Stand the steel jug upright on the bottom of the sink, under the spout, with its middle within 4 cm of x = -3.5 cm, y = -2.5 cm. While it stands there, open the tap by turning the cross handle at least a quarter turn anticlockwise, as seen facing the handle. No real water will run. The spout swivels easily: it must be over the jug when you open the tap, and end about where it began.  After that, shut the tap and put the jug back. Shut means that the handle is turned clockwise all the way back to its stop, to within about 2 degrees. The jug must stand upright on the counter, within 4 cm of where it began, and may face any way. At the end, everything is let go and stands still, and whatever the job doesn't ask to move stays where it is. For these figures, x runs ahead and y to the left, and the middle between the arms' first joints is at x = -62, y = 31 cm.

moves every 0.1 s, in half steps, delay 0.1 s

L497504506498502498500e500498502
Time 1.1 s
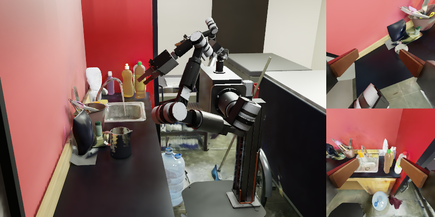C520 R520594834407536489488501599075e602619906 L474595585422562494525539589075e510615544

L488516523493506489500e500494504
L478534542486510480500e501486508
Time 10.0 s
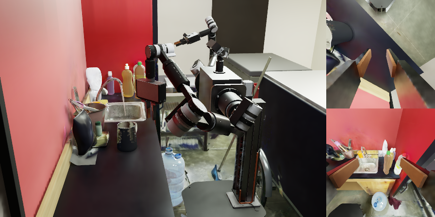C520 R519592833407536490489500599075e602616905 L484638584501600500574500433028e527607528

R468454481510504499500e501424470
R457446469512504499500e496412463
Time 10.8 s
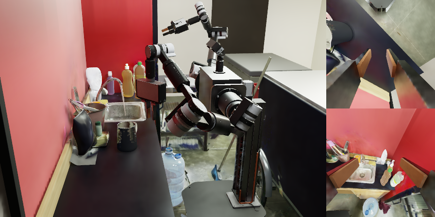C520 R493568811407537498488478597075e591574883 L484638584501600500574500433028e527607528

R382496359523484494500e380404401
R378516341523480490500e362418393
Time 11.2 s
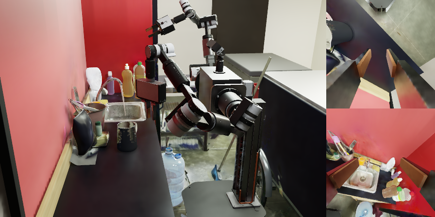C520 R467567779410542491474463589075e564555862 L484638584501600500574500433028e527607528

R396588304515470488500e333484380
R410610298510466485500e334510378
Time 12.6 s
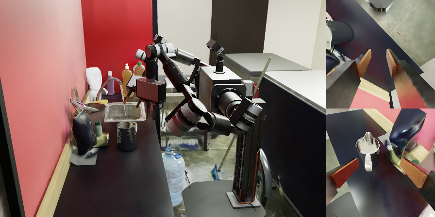C520 R453649654462567437412494546075e482600786 L484638584501600500574500433028e527607528

R526536458495494491500e491544471
R517520476496498496500e496524483
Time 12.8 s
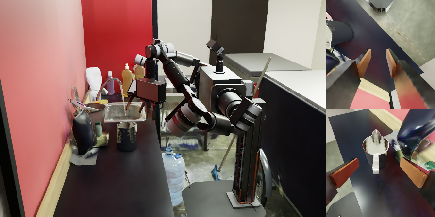C520 R457653649467567434410498544075e481606783 L484638584501600500574500433028e527607528

R505508492e499508494
hold
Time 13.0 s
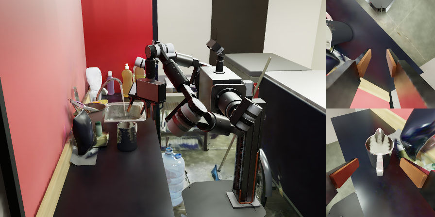C520 R458655647468567433410500543075e481608781 L484638584501600500574500433028e527607528

hold
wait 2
R500522496509500495471
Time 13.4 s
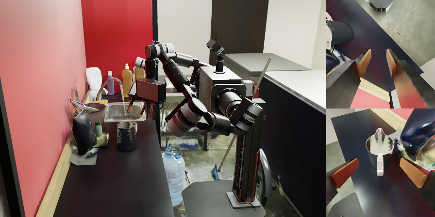C520 R458655647468567433410500543075e481608781 L484638584501600500574500433028e527607528

R501544494517500490471
R499558488513500493489
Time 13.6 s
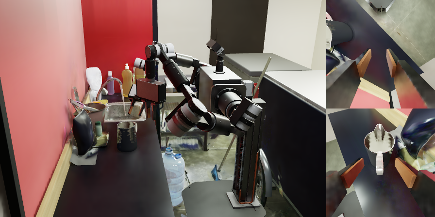C520 R458659646469571437410500544053e481609778 L484638584501600500574500433028e527607528

R496564483506500497500
R497550490
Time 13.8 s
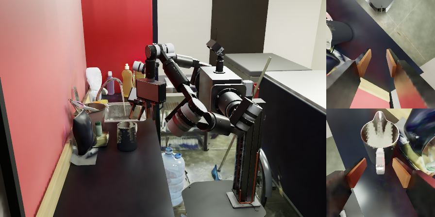C520 R457665645471574439410500544047e482612775 L484638584501600500574500433028e527607528

R501532494
R500520498
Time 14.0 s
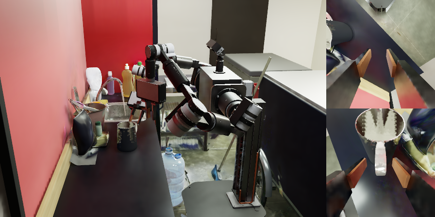C520 R457670644471575440410500543046e482615773 L484638584501600500574500433028e527607528

R500514500e494518501
R500506500500500500460e494516501
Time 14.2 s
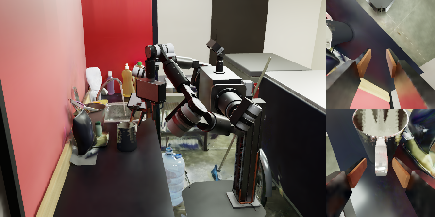C520 R457672644471575440410500543046e481616773 L484638584501600500574500433028e527607528

R500502500498500500460
R500500500498500500477
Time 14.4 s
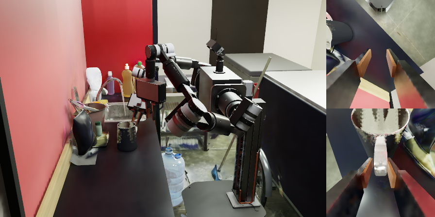C520 R457672644471574440410500543021e481618773 L484638584501600500574500433028e527607528

R500500500500500500482
R500500500500500500482
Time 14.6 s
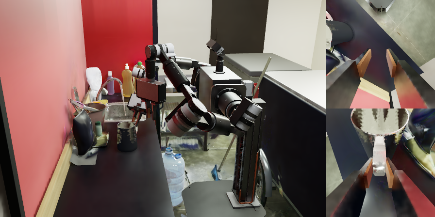C520 R457672644471574439410500543019e481618774 L484638584501600500574500433028e527607528

R500500500500500500482
R500486500
R500470500
R500462500
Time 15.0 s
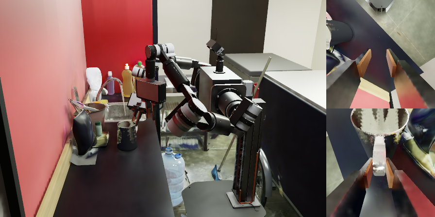C520 R457670644471574440410501544019e481617774 L484638584501600500574500433028e527607528

R500464500
R500480498
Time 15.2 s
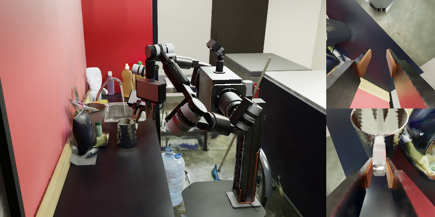C520 R457667644471574440410501544019e481616773 L484638584501600500574500433028e527607528

R500494498
hold
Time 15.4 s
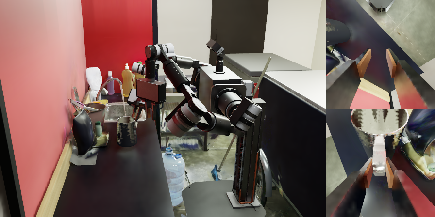C520 R457665644471574440410501544019e482614773 L484638584501600500574500433028e527607528

hold
R501498528500510500490
R504496557500522500490
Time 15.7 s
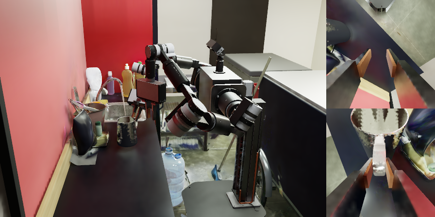C520 R458665645470574440411501545019e482613774 L484638584501600500574500433028e527607528

R504494579502530502490
R505494591500534500490
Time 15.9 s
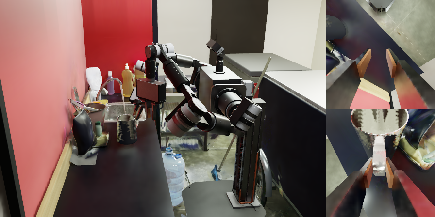C520 R458665652465575443416501554019e481609779 L484638584501600500574500433028e527607528

R504494595500534502490
R504494595502534502490
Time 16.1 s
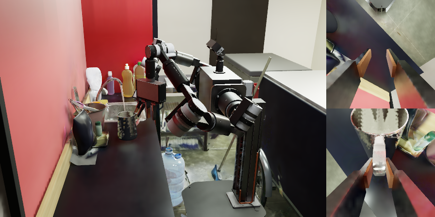C520 R459664660459575447422501562019e482604783 L484638584501600500574500433028e527607528

R504494595500536500490
R502494593500536500490
